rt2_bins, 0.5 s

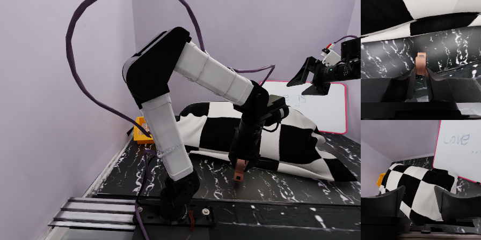R 403 -175 272, 88 35 -31, 21 -89 -40, 86. L 132 107 71, 47 -10 -88, -34 -94 -7, 25. Camera -330 279 406, 93 5 -37, 5 -100 1

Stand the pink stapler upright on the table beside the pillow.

0 128 128 128 128 128 128 0 128 128 117 141 133 128 255
